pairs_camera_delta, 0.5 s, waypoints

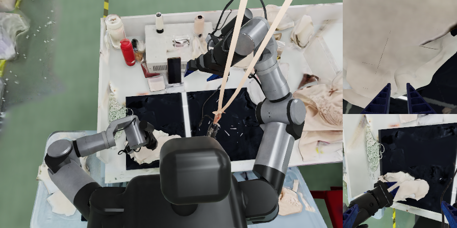R 99 -142 924, -47 23 85, 88 9 46, 103. L -91 125 1198, 15 23 96, -55 -79 28, 22. Camera 1214, -2 -40 -92

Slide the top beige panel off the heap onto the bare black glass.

R: position x=+0 y=+0 z=+0 rotation rx=+0.0 ry=+0.0 rz=+0.0 | L: position x=+3 y=+7 z=+6 grip=-1
